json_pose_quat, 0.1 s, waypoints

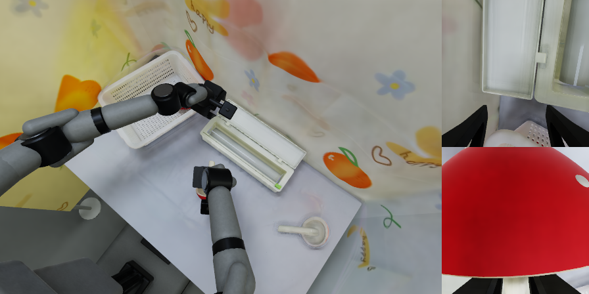R 447 -89 71, 17 13 -98, -53 85 2, 21. L 644 21 146, 33 -26 -91, -94 -4 -33, 54. Camera 347 -201 897, 24 17 -96, 58 -82 0
{"right": {"position": [0.447, -0.089, 0.071], "rotation": [0.099, -0.271, 0.957, 0.039], "gripper": 0.021}, "left": {"position": [0.644, 0.021, 0.146], "rotation": [0.025, -0.689, 0.693, -0.212], "gripper": 0.054}}

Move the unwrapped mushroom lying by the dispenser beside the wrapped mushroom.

{"right": {"position": [0.452, -0.093, 0.083], "rotation": [0.104, -0.266, 0.958, 0.029], "gripper": 0.000}, "left": {"position": [0.644, 0.020, 0.147], "rotation": [0.024, -0.688, 0.693, -0.214], "gripper": 0.055}}
